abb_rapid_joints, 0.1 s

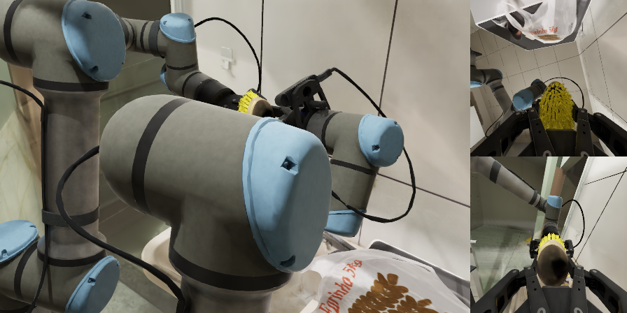R joints -63 -106 -107 -2 152 -47, 500 137 714, -4 97 -24, 96 10 25, 60. L joints -53 -105 -93 -156 31 9, 505 148 691, 13 -99 -7, 96 10 27, 60. Camera -40 -605 1163, 47 72 -51, 84 -54 0
T_ROB_R: MoveAbsJ [-63.4,-106.4,-107.0,-1.5,152.1,-46.8], vmax, fine, tool0;
T_ROB_R: g_MoveTo 60.1;
T_ROB_L: MoveAbsJ [-53.3,-104.7,-92.8,-155.9,30.7,9.5], vmax, fine, tool0;
T_ROB_L: g_MoveTo 59.9;

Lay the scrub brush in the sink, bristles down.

T_ROB_R: MoveAbsJ [-63.4,-106.4,-106.9,-1.7,152.1,-46.8], vmax, fine, tool0;
T_ROB_R: g_MoveTo 42.6;
T_ROB_L: g_MoveTo 49.6;
